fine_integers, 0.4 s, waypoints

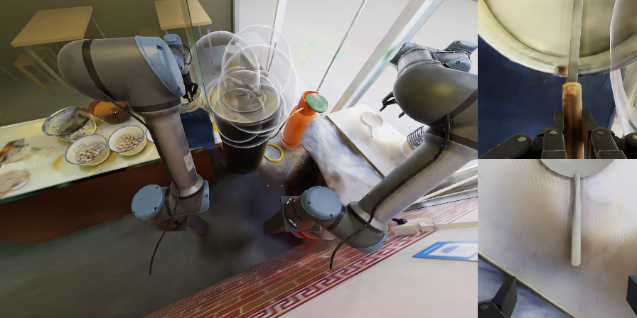R 486 -836 185, -8 4 -100, -49 -87 0, 87. L 648 286 132, -1 0 -100, 56 -83 0, 16. Camera -134 -2 747, 50 -2 -86, 0 -100 2
48614,-83636,18504,-30149,7905,1346,8722,64798,28558,13199,30011,9271,-198,1619

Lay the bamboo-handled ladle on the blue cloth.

48615,-83632,18494,-30146,7886,1342,8759,61462,27589,19046,30497,9768,4253,20
